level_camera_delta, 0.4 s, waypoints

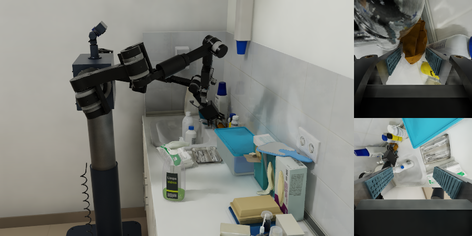R 146 496 1692, 2 86 51, -23 50 -84, 82. L 281 805 2048, 54 79 29, 84 -49 -21, 53. Camera 857, 0 34 94, 100 0 0

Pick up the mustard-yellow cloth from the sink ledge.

R502500499500500500502 L502500503500500500495
